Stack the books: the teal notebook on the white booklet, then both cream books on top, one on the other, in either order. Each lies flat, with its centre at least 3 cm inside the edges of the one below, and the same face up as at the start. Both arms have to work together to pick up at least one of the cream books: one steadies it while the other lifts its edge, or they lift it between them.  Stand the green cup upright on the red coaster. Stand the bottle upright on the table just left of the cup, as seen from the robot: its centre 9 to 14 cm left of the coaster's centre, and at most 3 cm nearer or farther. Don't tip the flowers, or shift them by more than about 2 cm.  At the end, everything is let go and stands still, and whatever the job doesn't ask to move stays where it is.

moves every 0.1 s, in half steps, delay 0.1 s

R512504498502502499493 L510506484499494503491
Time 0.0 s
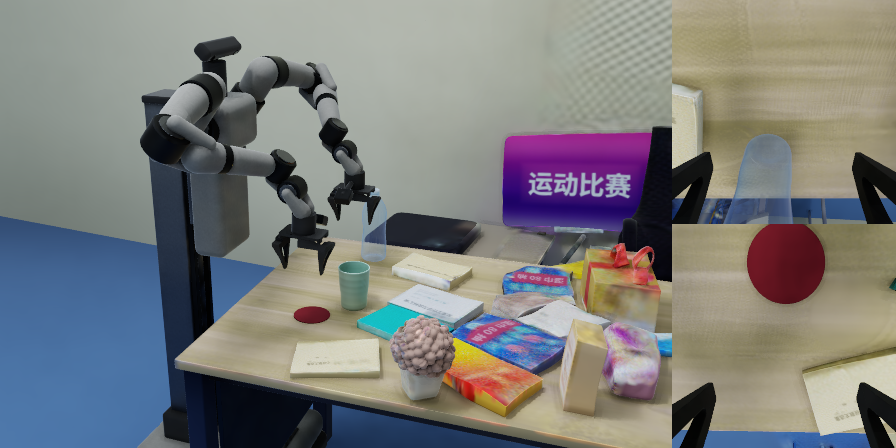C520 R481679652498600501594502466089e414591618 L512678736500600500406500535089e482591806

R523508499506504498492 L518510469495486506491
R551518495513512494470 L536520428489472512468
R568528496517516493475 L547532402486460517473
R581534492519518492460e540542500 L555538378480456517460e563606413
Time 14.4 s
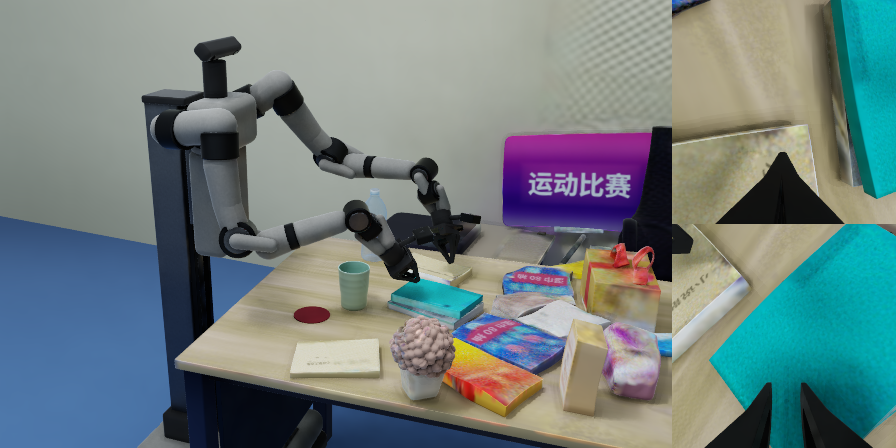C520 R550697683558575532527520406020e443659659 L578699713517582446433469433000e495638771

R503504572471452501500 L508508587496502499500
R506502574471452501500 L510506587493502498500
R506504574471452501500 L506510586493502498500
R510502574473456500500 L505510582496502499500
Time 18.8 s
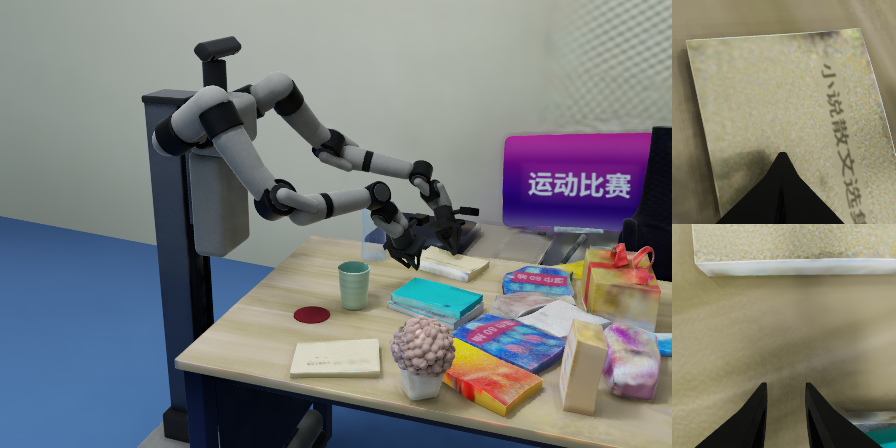C520 R552703714533589533579494439024e464637662 L585707746520577440427471438000e493635783

R489490491 L416550478504502520500
R492498496503500503500 L406548475506502519500
R494500502 L402548474506502519500
R494500502 L404546480507502521500
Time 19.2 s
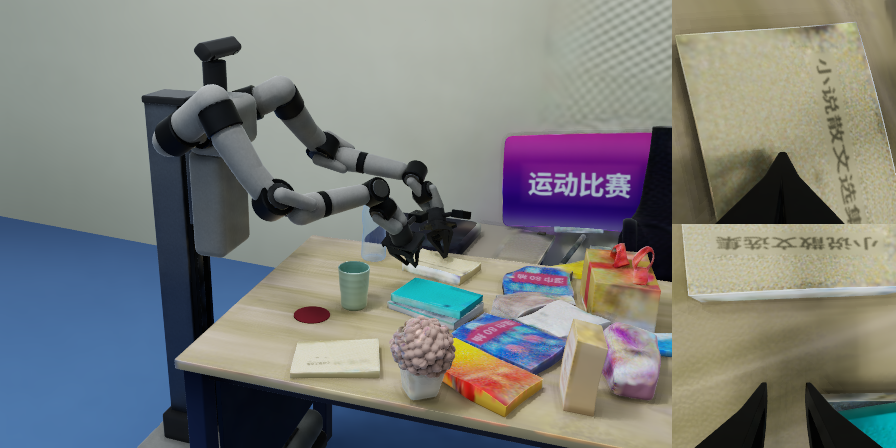C520 R551701712532589533579495438024e464637659 L576707741517579441428469438000e488638788

R494500502 L407544483508502520500
R494500502 L411544484508500519500
L431544492505500515500
L449544499502500514500
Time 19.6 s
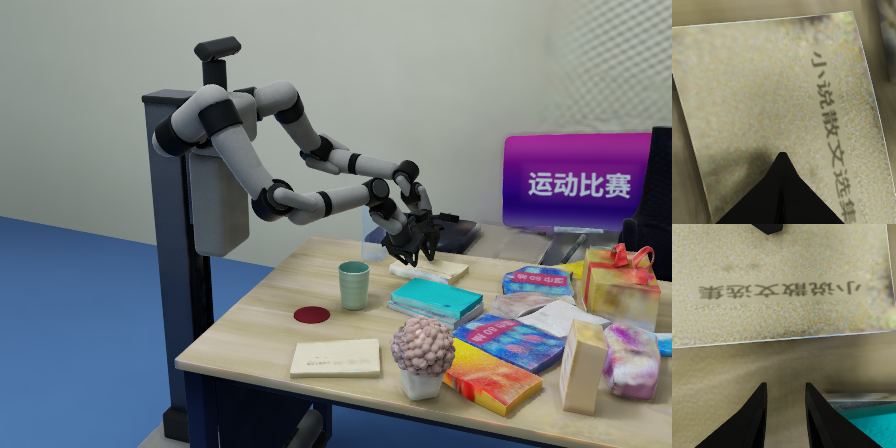C520 R550701712531589534579496439024e463637659 L567707736514581443429468437000e484641792

L458544505502500514500
L458542505502500514500
L458542505502500514500
L460544506505500515500
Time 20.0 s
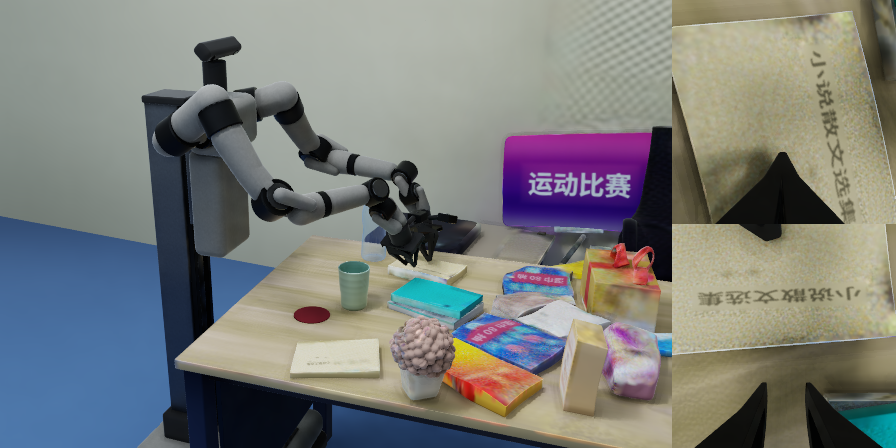C520 R550701712531589534579496439024e463637659 L566707735514581443429468437000e483642792

L460542506504500513500
L460542506504502513500
L460542506502502514500
L459544504502502514500
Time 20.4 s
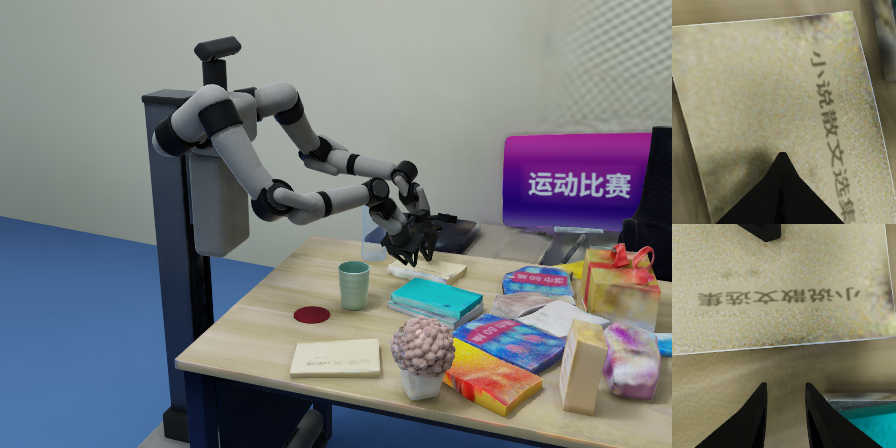C520 R550701712531589534579496439024e463637659 L566707735514581443430468437000e483642792

L461542504502500514500
L462542506504500513500
R501502504 L466536506504500511500
R502502506501498497500 L471532507504500511500
R502504512503494497500 L483512505502500508500
R505506517505492496500 L494494508503500503500
R502506514503494497500 L503474518
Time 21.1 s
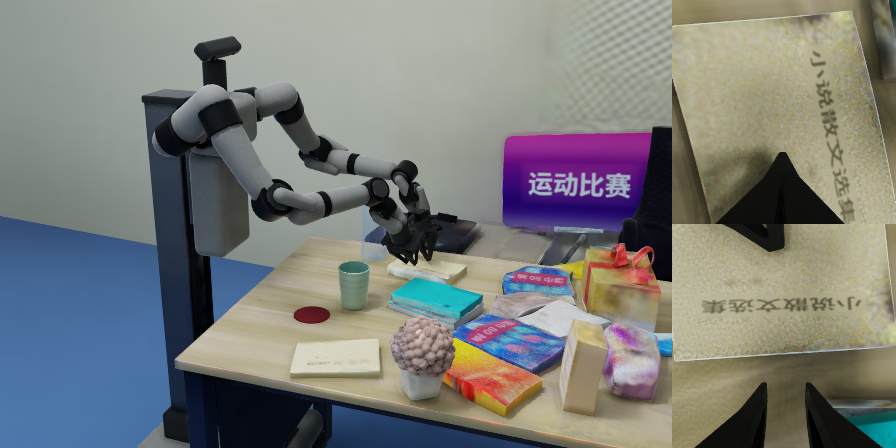C520 R551700714531588537580496440024e463637659 L565707735513581443430467437000e483641793

R500510506 L517452528498498501500
R500506506 L546458553494496500500
R499506504 L567470567491496497500
R501504504 L556490564494496495500
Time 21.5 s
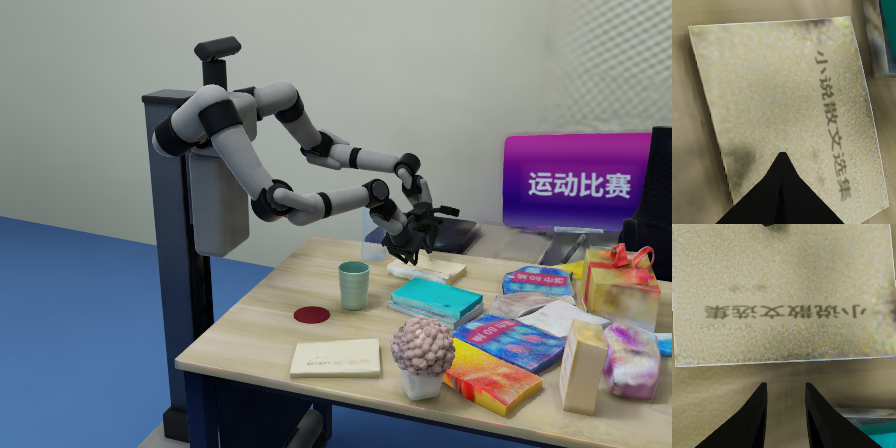C520 R551700715531587538581496441024e463637659 L568703741511579440432462438000e485638794

R501504502 L539494544
R501504502 L523490520
R501504502 L516486505
R499504503 L509486495
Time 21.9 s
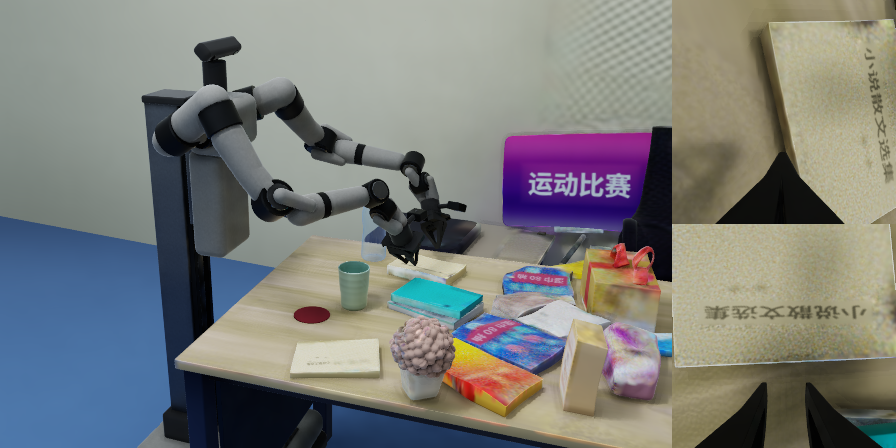C520 R551701715531587538581496442024e463637659 L574704751512579440433462436000e487635794

L510488497
L510488497
L510488497
L508490498
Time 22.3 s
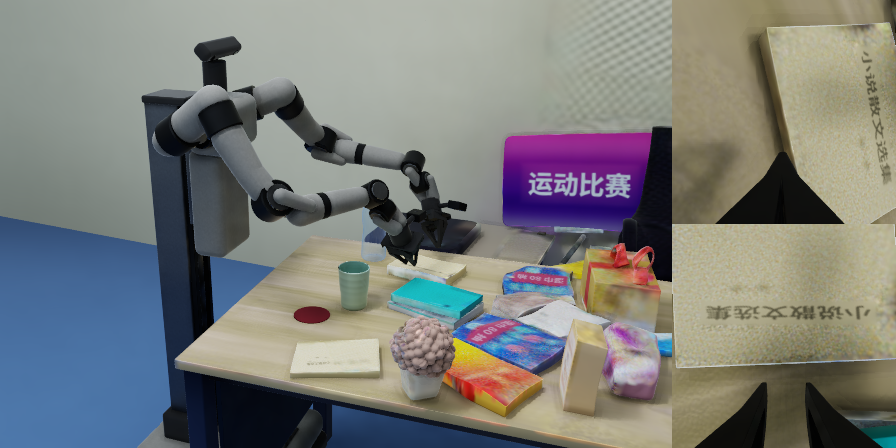C520 R551701715531587538581496442024e463637659 L574703750513579439433462437000e487635794

L504496499
hold
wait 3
R498510494 L499508496
R496520489 L500518492
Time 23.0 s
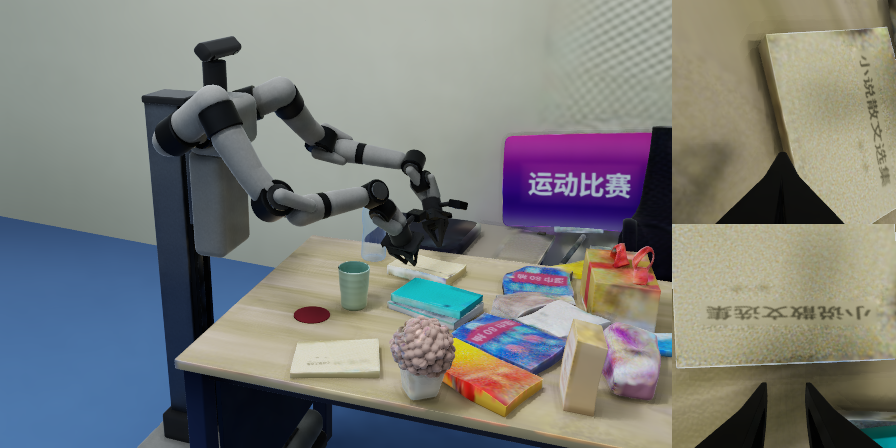C520 R551701715531587538581496442024e463637659 L575702750513578439432462437000e488635793

R496538489 L497534490
R499550490 L495548489
R499546498 L493546490
R505530511 L490540488
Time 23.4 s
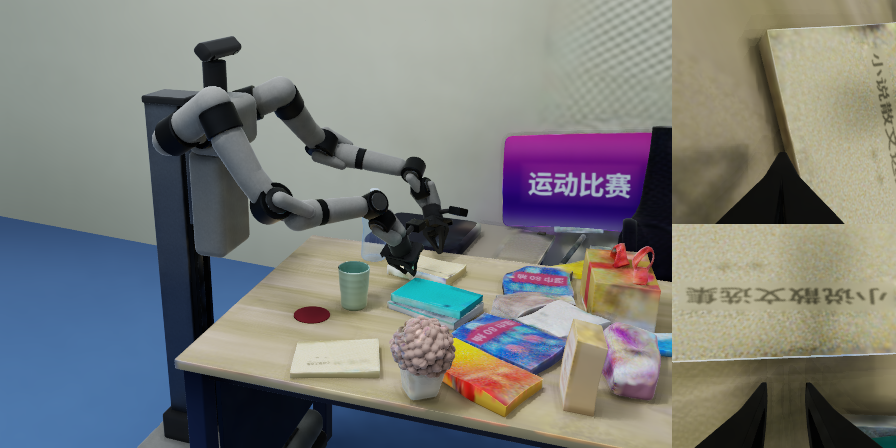C520 R550709713531587538581496442024e463639660 L575708748513578439431463438000e488637791

R515508522 L488524483498500501500
R517496528503500497500 L481518479497502503500
R519480536507498496500 L476512470494502506500
R520474538507498496500 L474508458492504507500
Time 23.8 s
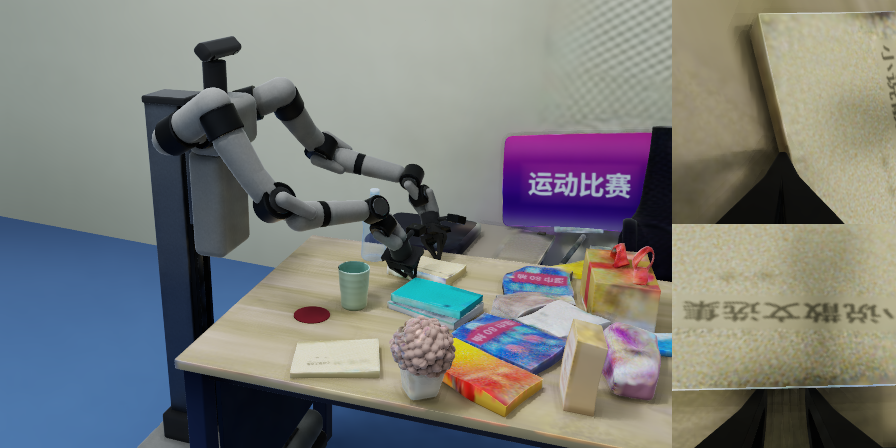C520 R551712717530587538582497443024e464640664 L574712746513578439431463438000e488639789

R519466540508496493500 L473504452488506508500
R519460542508494491500 L470498444486508509500
R518434538508494493500 L470472442486508509500
R516410537508494493500 L470444442486508509500
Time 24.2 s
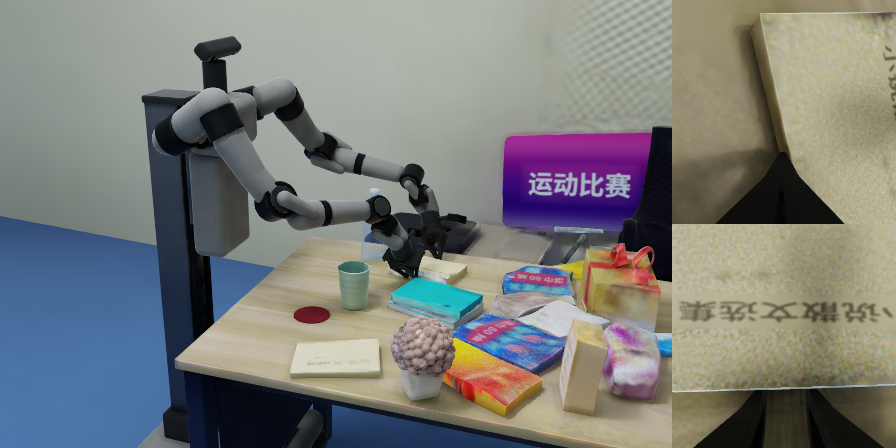C520 R552712717530588537582497442025e464639665 L574711746514579440432464437000e488639790

R518406538510494491500 L472446444483508507500
R519414542511492488500 L471466453486506509500
R516438543510494491500 L467492454486506510500
R515450541510494493500 L467502454486508510500
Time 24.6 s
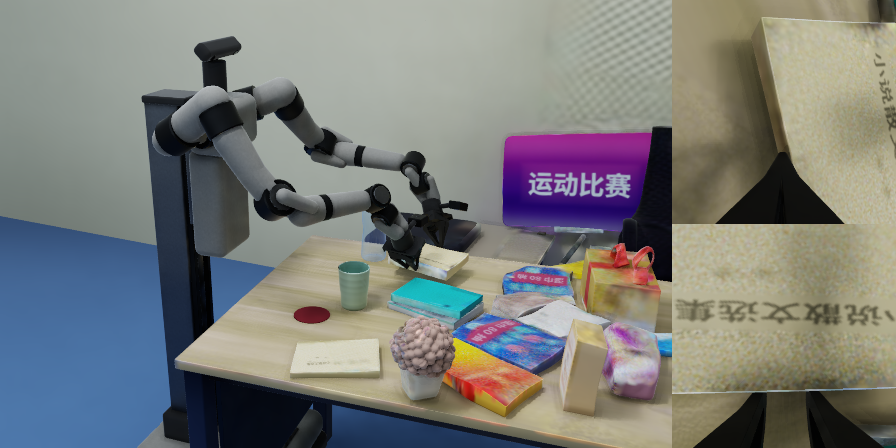C520 R552705716530588537581496442025e464638662 L574701744515578439431464437000e487636793

R516454543510494493500 L467506454486508510500
R517454543510494493500 L467506454486508509500
R517452543510492491500 L467506454488508508500
R517452543510494491500 L467506454488508510500
R517452543510494491500 L469504453486506510500
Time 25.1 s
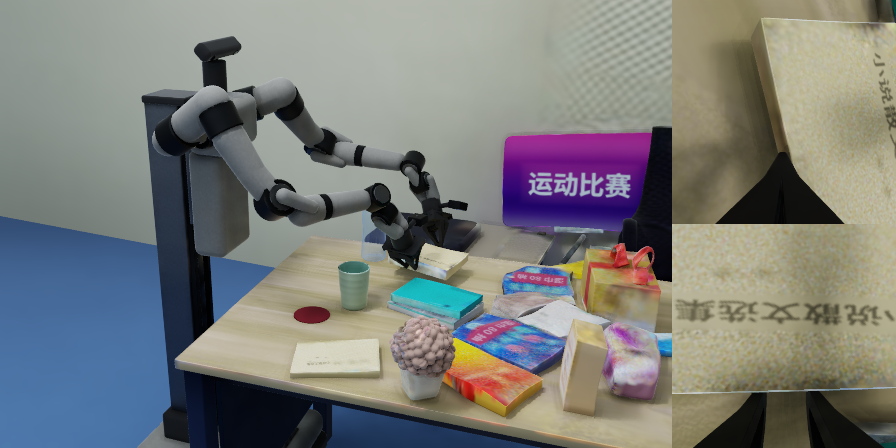C520 R551705716530588537581497442025e464638662 L574701744515578439431464437000e487636793

R517452543510494491500 L469506453486506510500
R518448530510492491500 L471498440486508510500
R520440517510492491500 L473490425486508510500
R525430478510494491500 L475474386486508509500
R528420449510494493500 L477462358488508508500
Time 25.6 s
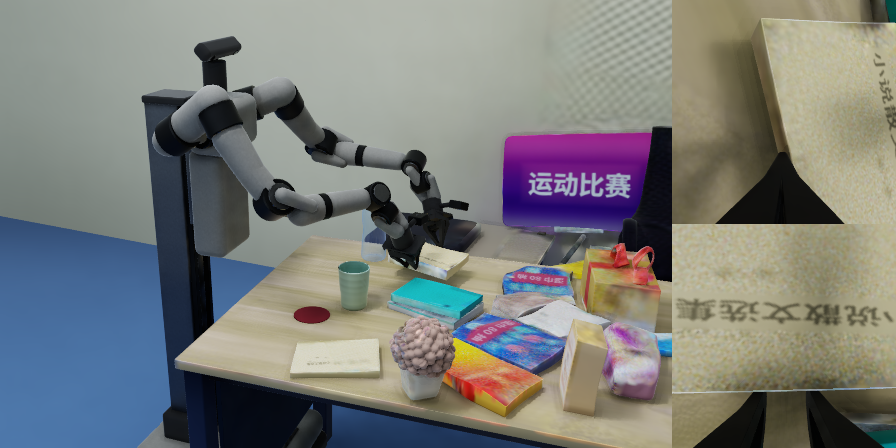C520 R551702713530588537582497442025e464636659 L574700741514578439432463437000e488636791

R531422423508494491500 L477458331485510507500
R530428420507494489500 L475456324483512507500
R524440421508494491500 L470468323483512507500
R519450425508494491500 L465482325486510509500
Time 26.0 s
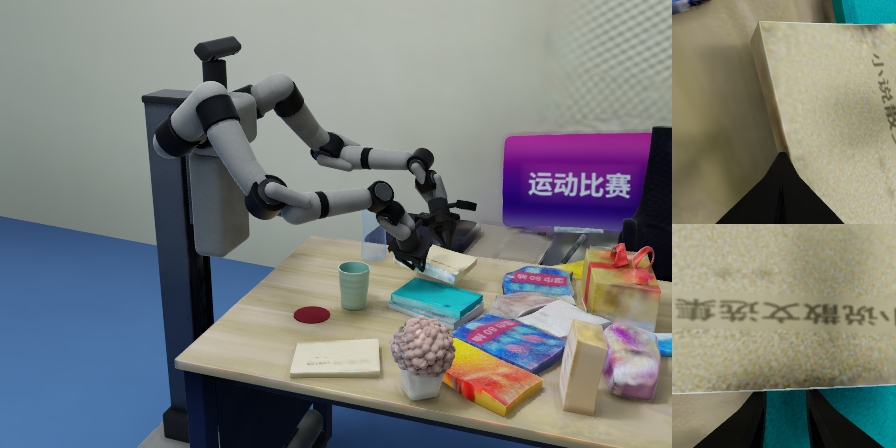C520 R554696692530588538582497442025e460631647 L576693720515578439432463437000e493637780

R517462428508494491500 L461494328488510508500
R516470430508494491500 L458500329488512508500
R518482450508494491500 L456512350486512509500
R520488471508492491500 L457518369486510509500
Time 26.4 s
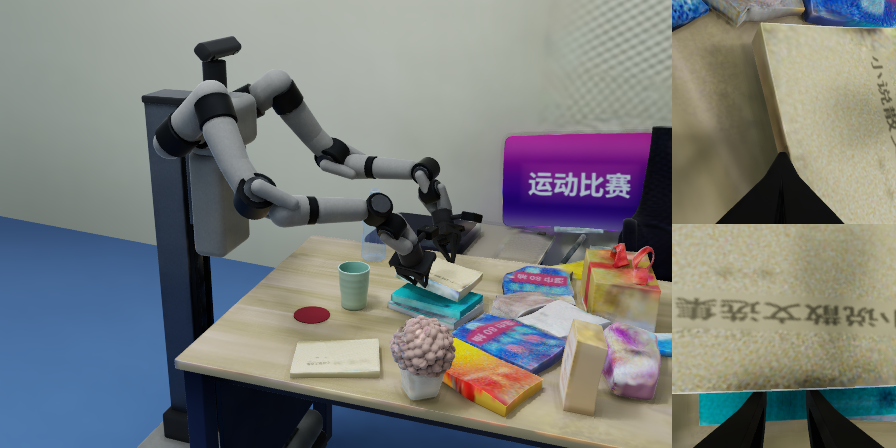C520 R553697669530588537581497441025e455628639 L576694697514578439432463437000e496638764

R521494506510492491500 L460522404488508508500
R519496528510494493500 L460522424490510507500
R517488543510492493500 L461512441488510508500
R521478548510492493500 L461502447488510510500
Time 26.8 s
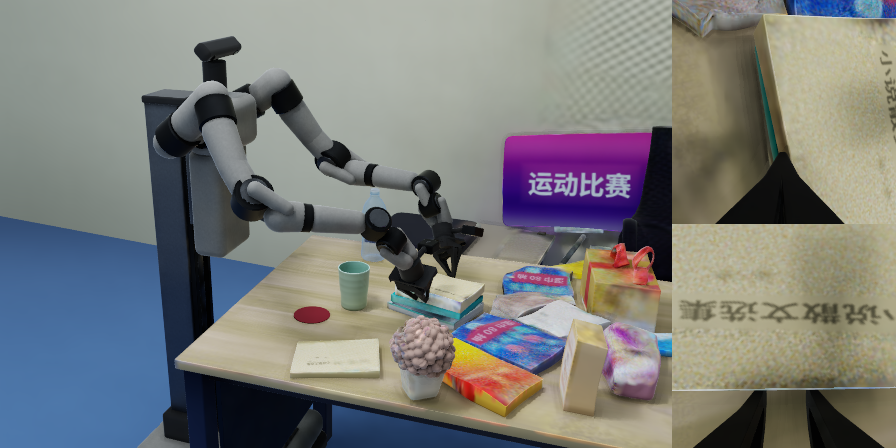C520 R552702661530588537581497441025e454628638 L575700689514578439431463437000e497638757

R521474548508492493500 L461498449488508510500
R521472548508494493500 L461498447488508510500
R521472548508494493500 L461496447488508508500
R519472547508494493500 L461496447488510508500
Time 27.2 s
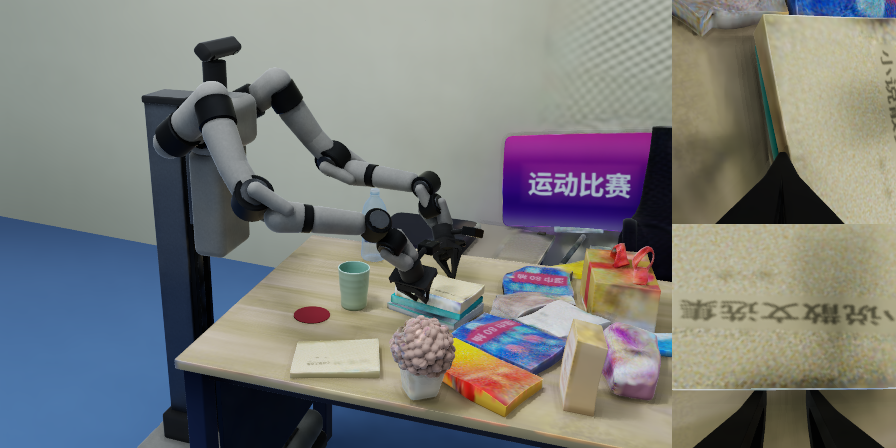C520 R552702661530588538581497442025e454629638 L575700689514578439431463437000e497638756

R519472548508494493500 L461496449488510510500
R519472548508494493500 L461498449488510510500
R519472548508494493500 L461496447488510510500
R519472548508494493500 L461498447488508510500
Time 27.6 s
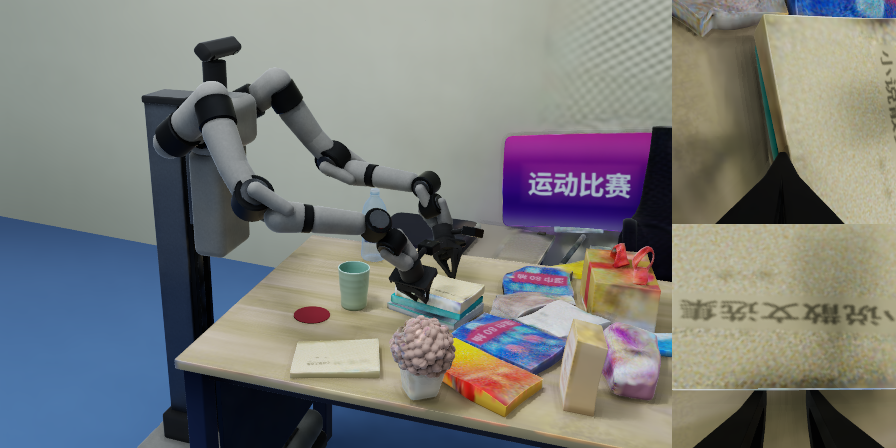C520 R552702661530588538581497442025e454629638 L575700689514578439431463437000e497638756

R521470548508494493500 L461498449488508508500
R519472540508494493500 L465498454490508507500
R515476535506494494500 L469498461492508507500
R509484516503498495500 L479502479495504506500
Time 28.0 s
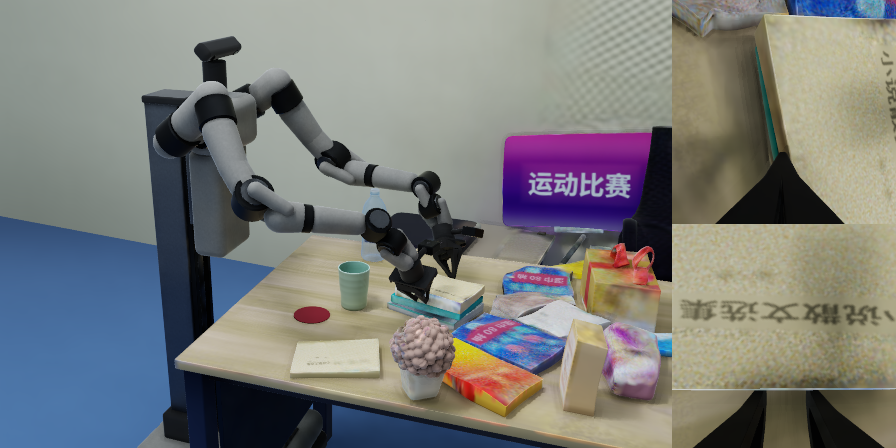C520 R552702661530588537581497442025e454629638 L575700689515578439431464437000e497638756

R504488499501500497500 L488504495499502504500
R498484488 L495496506
R491480478499502498500 L501490518501502504500
R484458469500504500500 L495464510502506499514
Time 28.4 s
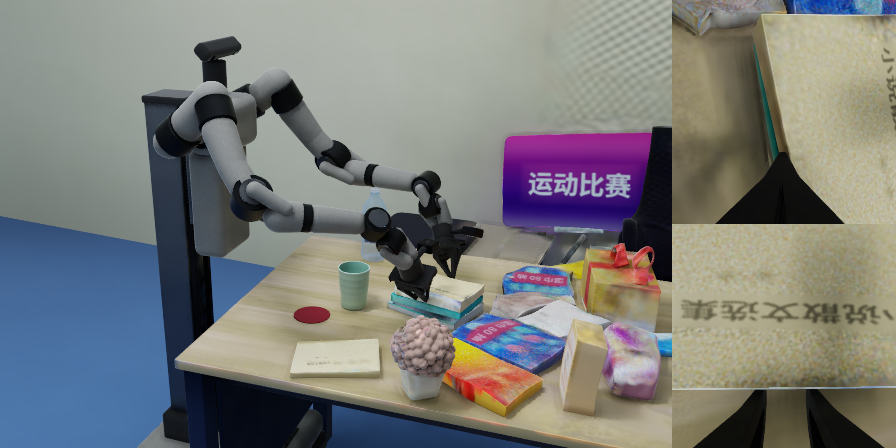C520 R552701661531587538582497442025e453628637 L575700689513578439431463438000e497638757

R479440458503508501500 L485444500501510497506
R465454433505516503492 L452454467500526494507
R448480413510524505492 L420478443503540491500
R431506394511530509489 L396498428506546492509
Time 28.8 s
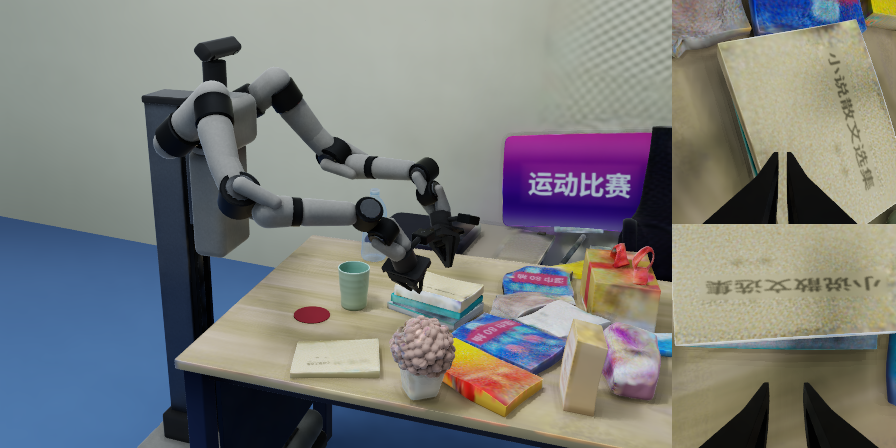C520 R547692653532586539578499437019e446625630 L569690685508578438421467448006e497636761

R422522390512532511494 L393506426507548489508
R425518393514532510494 L398510429510548486511
R430514394513534509500 L402508428510546484508
R428514395511532509494 L402510421512540484507
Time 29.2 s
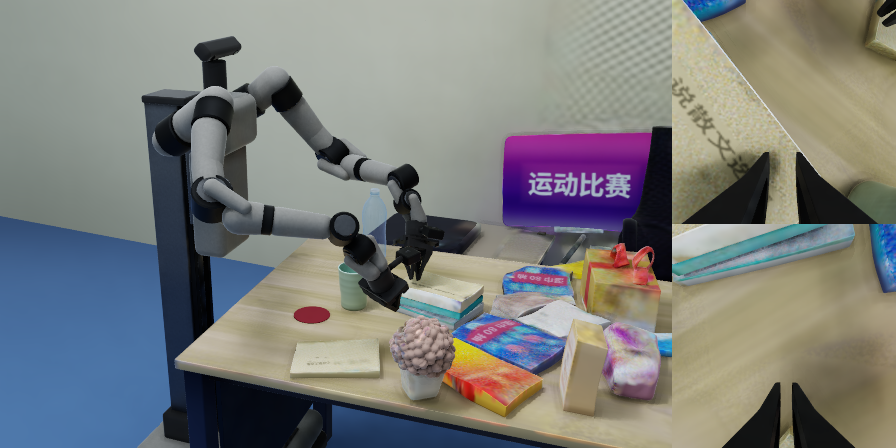C520 R532695633535584541562511423005e433624622 L546692669493582443406475477018e497636759

R424516398513532509500 L394510414512538486500
R426514397513532509500 L394512414512530486500
R428514395513530509500 L397516419514524485500
R426514397514530510500 L397526423516514485500
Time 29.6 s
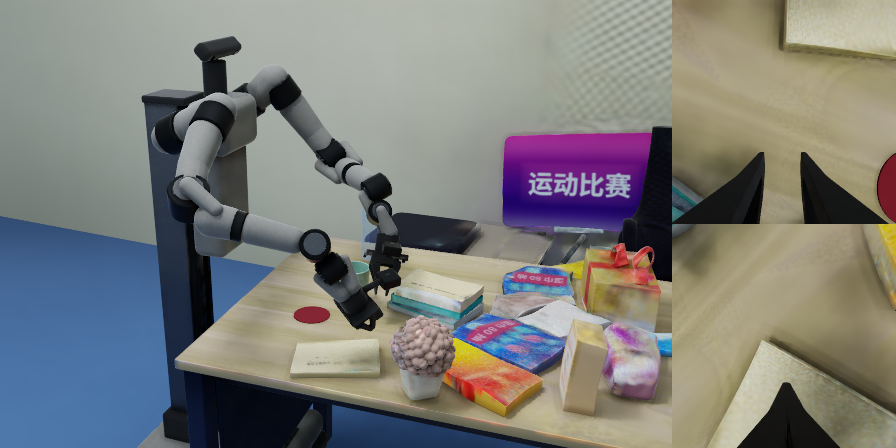C520 R518698613539583541543522413000e423622618 L524695651487587453401486501022e496635749

R422512398514530510500e474480489 L394526420516508483500
R434510414513528509500 L402522426514500485500
R444506421511524507500 L407522437514496490500
R466500452509514503500 L441514460508494493500
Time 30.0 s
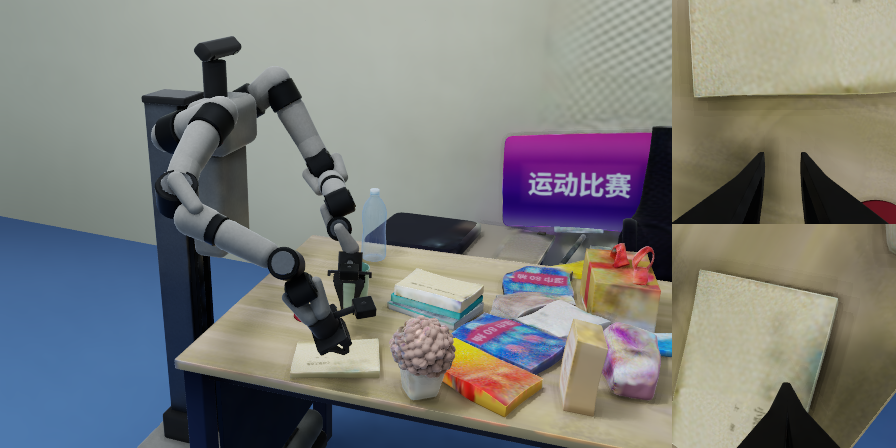C520 R504702594542582539523532408000e418620617 L505700637497593464400498504022e489638733

R484496476506508500500 L464508478503496497500
R497494490 L489508497
R501492496 L499512509
R501494497 L502508508
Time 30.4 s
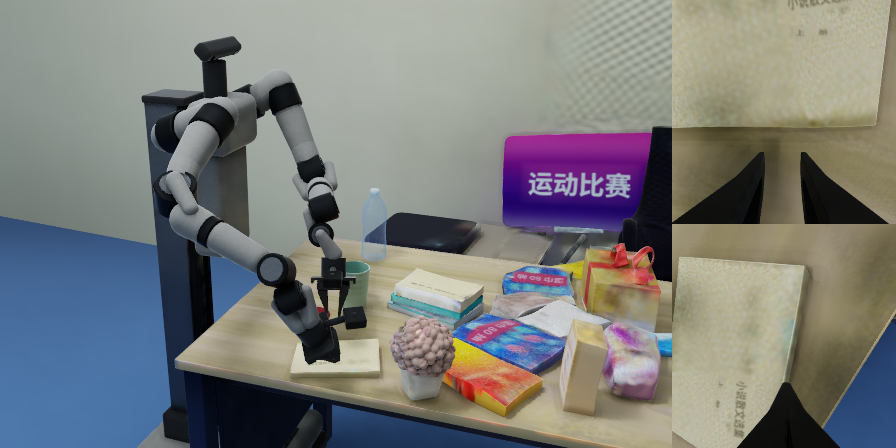C520 R500703590542582539518535408000e417620616 L498701631499594465400500502022e484640726

R501492497 L502508508
R501492497 L502508508
R503492497 L502508508
R501494497 L502506506
R502496499 L501504504
hold
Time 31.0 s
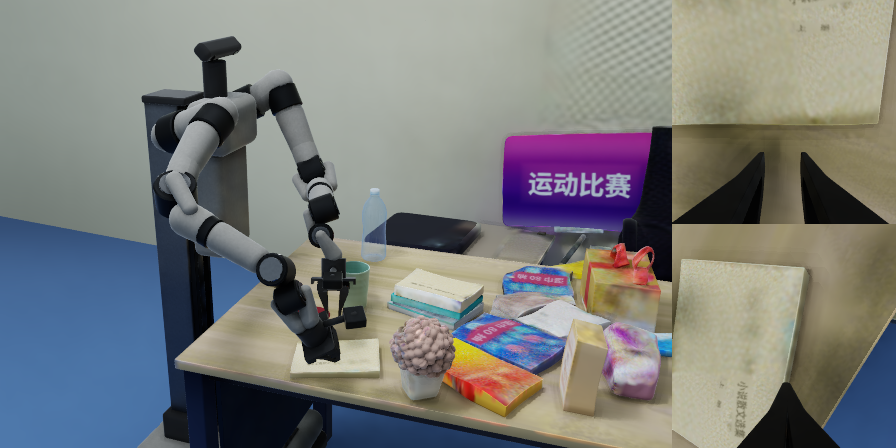C520 R501702590543581540518535408000e417620616 L498701632500594466400500502022e484640726

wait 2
R500508500 L504512507
R503516501 L507522510
R504538505 L507544508
R507556515 L503558501
R503554522 L495548491
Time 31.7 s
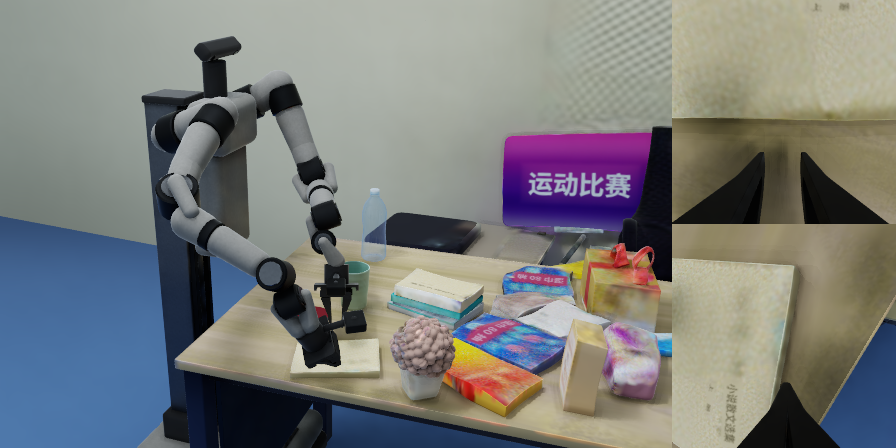C520 R501706589544581539517535408000e418622617 L500708634501594467400501501022e484641726

R501542525 L492528480
R504524526502498499500 L489496459494504500500
R503518529503498501500 L489488459494502500500
R501516537504496501500 L488480460492502500500
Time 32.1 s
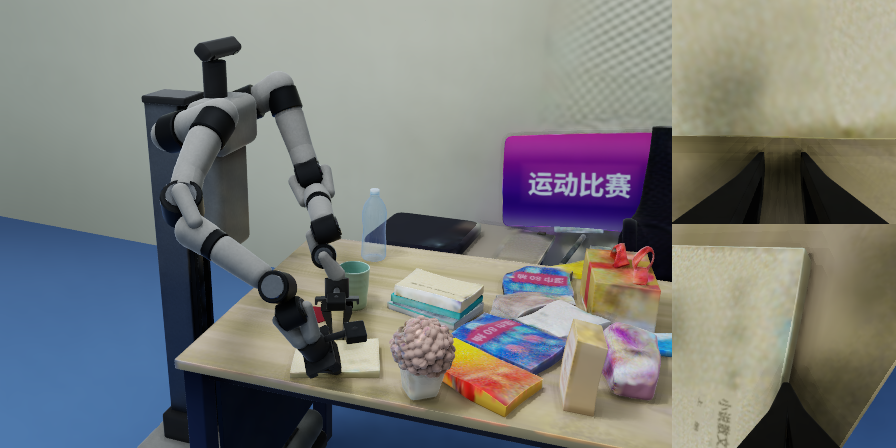C520 R501712593543580541518537409000e420626619 L500714632502594467400502501023e482641723

R504516547508496500500 L489472459490504501500
R503510545509496501500 L490466461490504501500
R507502548511494501500 L491458459488504502500
R509474550510494499500 L491434463488504502500
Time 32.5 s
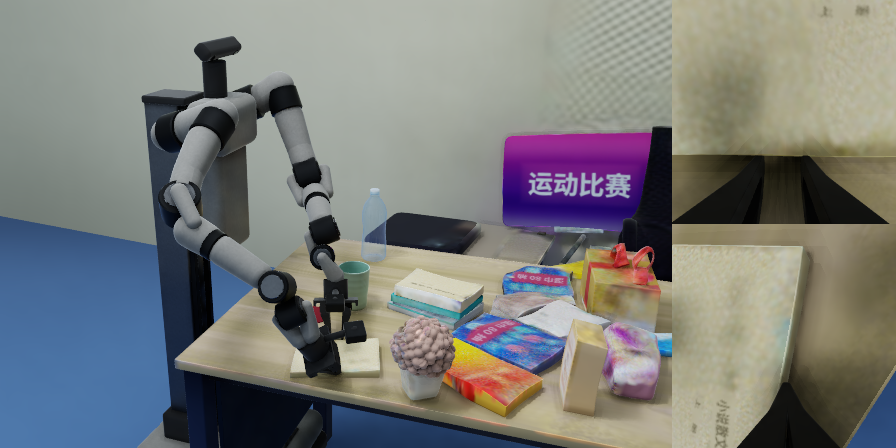C520 R501712593544581540517536408000e419625618 L500714630502594467400502501023e481640722

R511450549512494498500 L491408465487504500500
R511456541510494499500 L494412460485504498500
R508476539508494500500 L489432457485506500500
R508498546510494499500 L491454463488504502500
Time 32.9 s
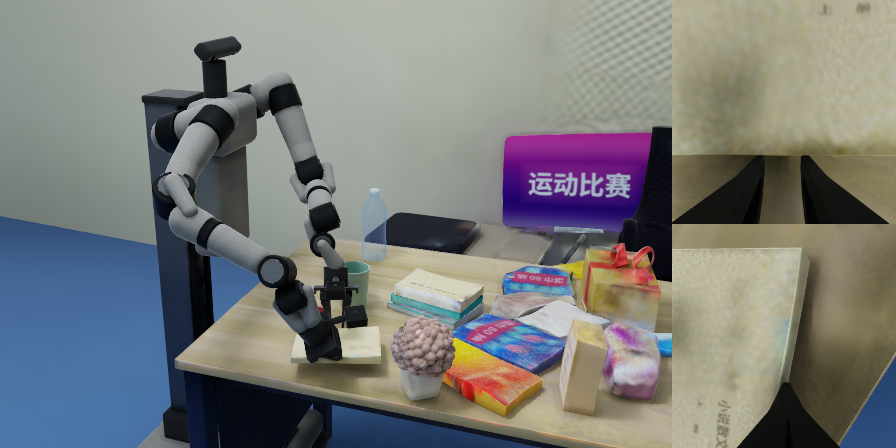C520 R502703593544580540518536408000e416620616 L500706631502594467400502501023e483639723

R508506546511494501500 L491460465488504502500
R506510546511494501500 L489464464488504502500
R506510546511494501500 L491464463487504500500
R508510546510494499500 L491464463487504500500
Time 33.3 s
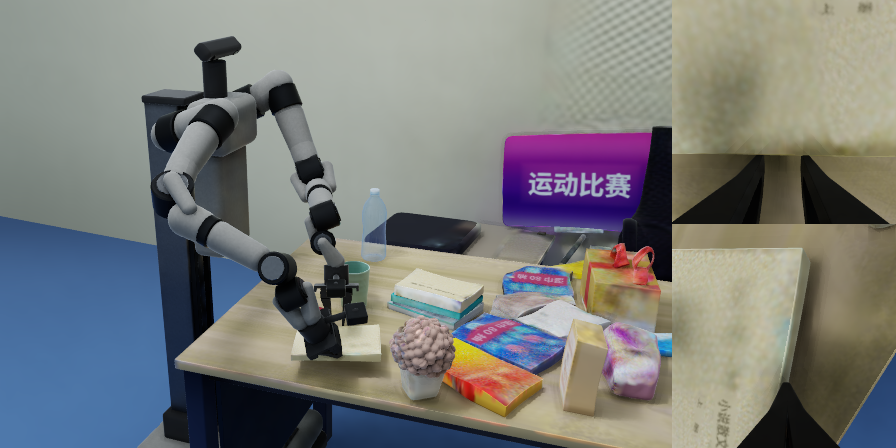C520 R502702593544580540517536408000e416619616 L500705631502594467400502501023e483639723

R508510546510494499500 L489464464488504502500
R508510546511494501500 L489464464488506502500
R508510546511494501500 L489464464488504502500
R519504555510494499500 L502458472487506500500
R530498564510496499500 L512454479488506502500
R560482586512498498500 L544442499489510499500
R583470604514498498500 L565432513487512500500
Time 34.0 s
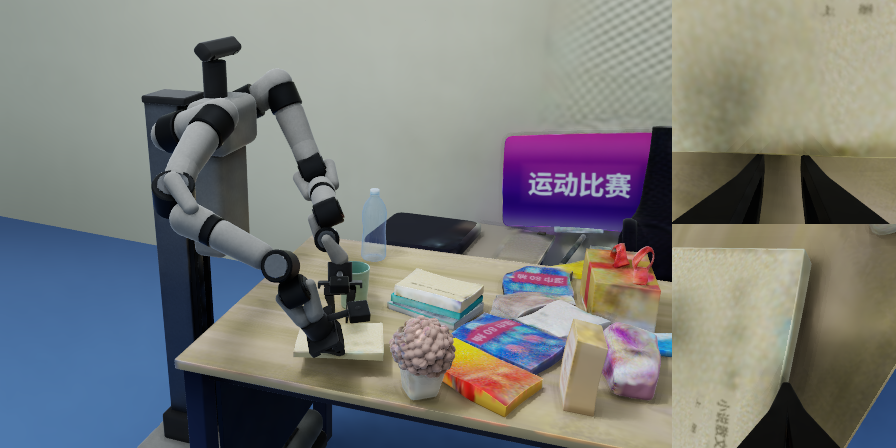C520 R504701595544581539515536408000e417620617 L503703633501594467400502502023e486637726

R600460620513496496500 L581430525487512498500
R602458626511496496500 L580434530489512499500
R599462631511496496500 L577438533489514499500
R598462633513498496500 L575440533489514499500
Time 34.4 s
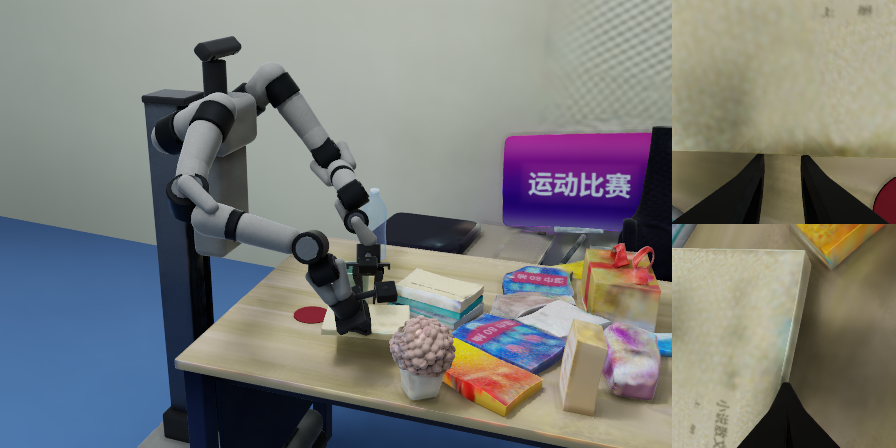C520 R519694608545581537511536407000e425622619 L521696645499594467400501507023e495630737

R595466638513498496500 L572444536489516499500
R596464640513496496500 L568446538489516499500
R592468643513496496500 L566450538490516501500
R591468646513498496500 L564456537490516501500
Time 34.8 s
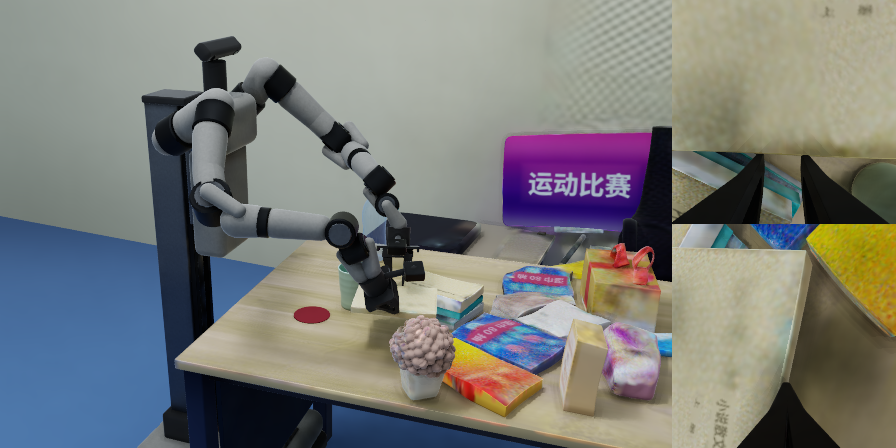C520 R535690624547581535507536407000e436627624 L538691660497594467401501512023e501621749

R588474649513498496500 L562462539489516499500
R585476654513496494500 L559468542489516499500
R580480657513496494500 L555474542490518501500
R578480656513498496500 L552478540490518501500
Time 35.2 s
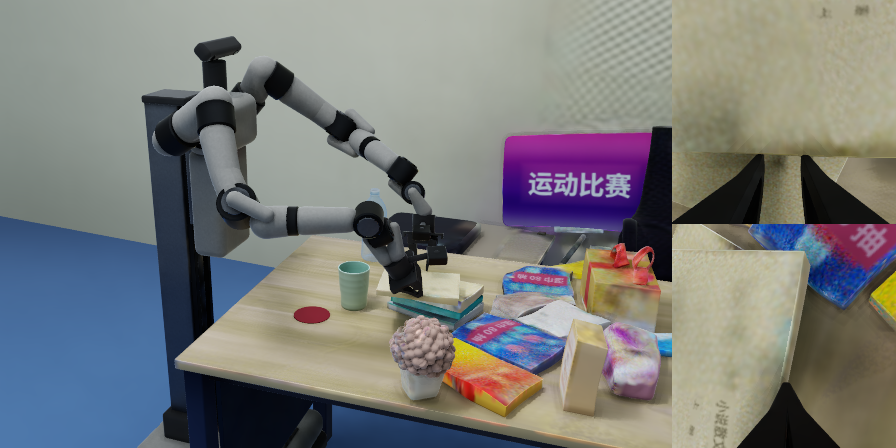C520 R550689641549581532502536407000e448632634 L554690678495594467402501517023e503616759

R568488644513498496500 L539486526490516501500
R558492633513496494500 L529494512489514499500
R540502603511494495500 L507502483488514502500
R526510584510492497500 L491508465489512504500
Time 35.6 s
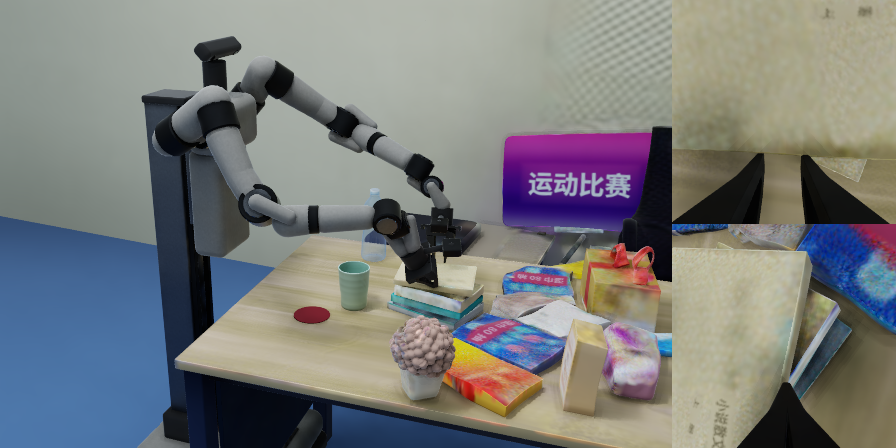C520 R560691657550580531498538407000e458635644 L567692693495594467402502521023e503614763

R514506567510490497500 L478504448489512504500
R510494558510490497500 L473492441488512502500
R510486558510490497500 L475482439488512502500
R509488556510490497500 L477480438488512502500
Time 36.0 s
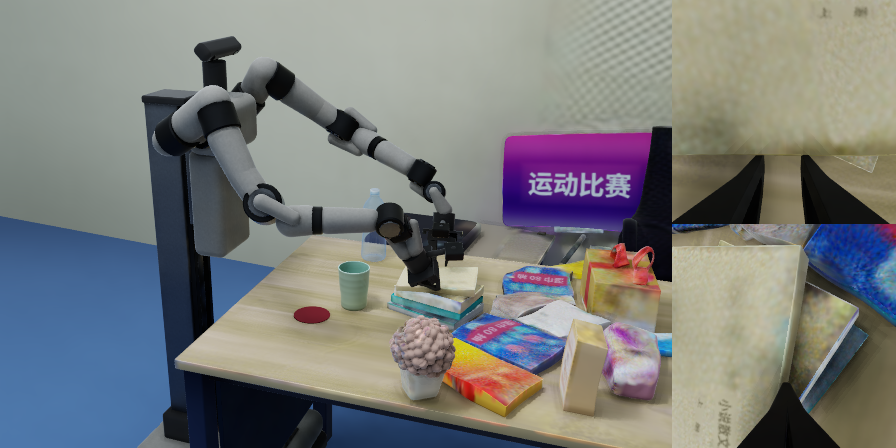C520 R561694659550581531497538407000e459635647 L567696696493594467402501521023e503616763

R509488556510490497500 L477478438488512502500
R508488558510490497500 L477478438490510501500
R508488558510492497500 L477478440490510501500
R508486558509492495500 L475480441490510501500
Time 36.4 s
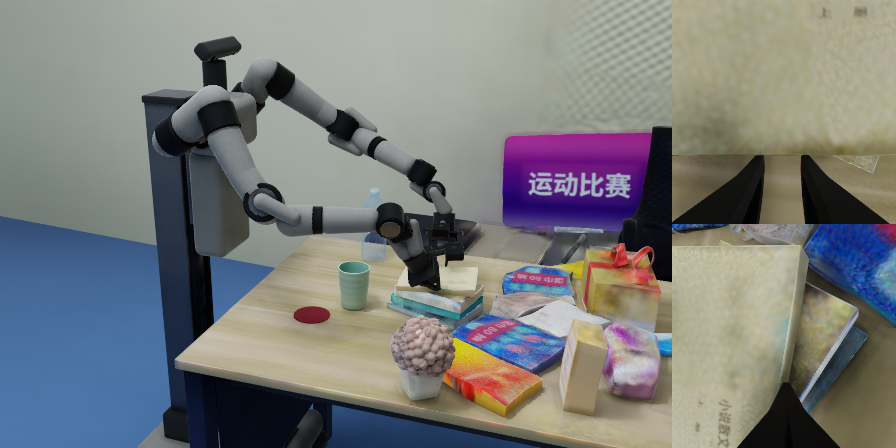C520 R561694659550581532497538407000e460635647 L567696696494594467402501521023e503616763

R509486556509492495500 L475480439488512502500
R510486558510490497500 L475480439488512502500
R509486556510490497500 L475480439488512502500
R507486556510490497500 L475478441488512502500
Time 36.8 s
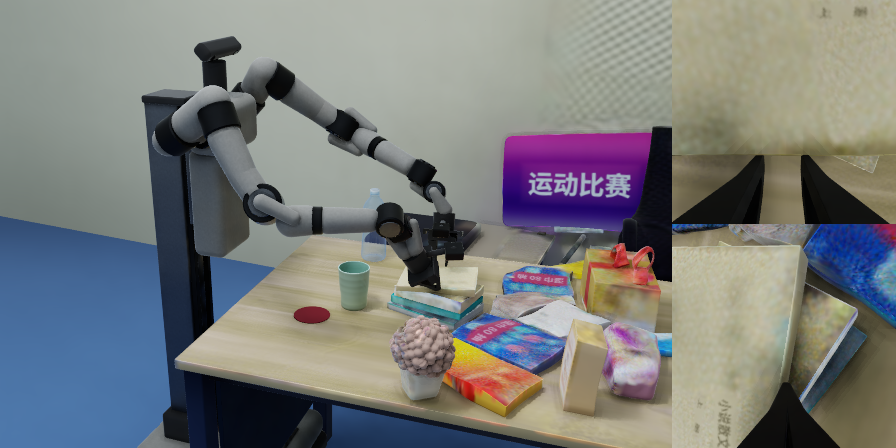C520 R561694659550581531497537407000e459635647 L567696695494594468402501521023e503616763

R508488558510490497500 L475478441488512502500
R510486558510490497500 L477478440488512502500
R507486550508492498500 L479480446490510501500
R505490542506492498500 L482482455492508500500
R505492522501496497500 L488488474496506501500
R500494500497498499500 L494494494498504501500
R498490488496498499500 L498488507
